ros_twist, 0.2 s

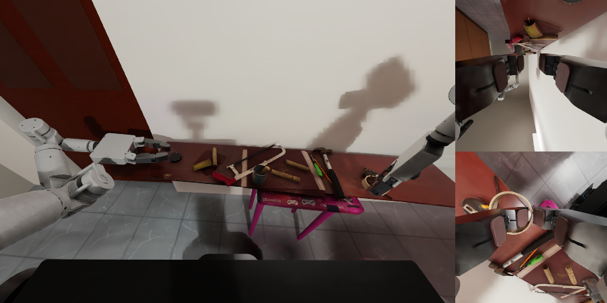R 399 -626 61, 0 0 -100, -61 80 0, 14. L 562 291 134, 8 -98 -20, 100 8 4, 45. Base. Camera 59 0 633, 71 0 -70, 0 -100 0

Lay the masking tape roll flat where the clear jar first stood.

right_twist: {linear: {x: 0.000, y: 0.000, z: 0.000}, angular: {x: 0.00, y: 0.00, z: 0.00}}
right_gripper: {position: 0.013}
left_twist: {linear: {x: 0.000, y: 0.000, z: 0.000}, angular: {x: 0.00, y: 0.00, z: 0.00}}
left_gripper: {position: 0.047}
cmd_vel: {linear: {x: 0.000, y: 0.000}, angular: {z: 0.00}}
